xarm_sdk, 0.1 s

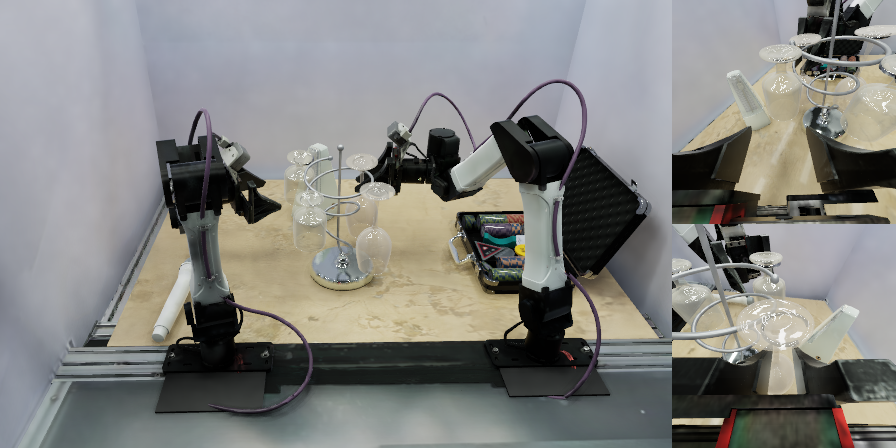R 374 18 186, 9 100 0, 98 -9 16, 33. L 333 229 182, 47 -88 0, -87 -46 -17, 87. Camera -726 118 761, 85 -3 -53, -3 -100 1
right.set_servo_cartesian([374.3, 17.5, 185.7, 91.4, -80.6, 173.2])
right.set_gripper_position(324)
left.set_servo_cartesian([332.7, 229.5, 181.7, -90.6, -80.0, -151.6])
left.set_gripper_position(846)

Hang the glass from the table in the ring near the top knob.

right.set_servo_cartesian([372.5, -1.1, 178.1, 97.2, -82.2, 168.5])
right.set_gripper_position(325)
left.set_servo_cartesian([332.7, 229.4, 181.7, -90.7, -80.1, -151.5])
left.set_gripper_position(850)
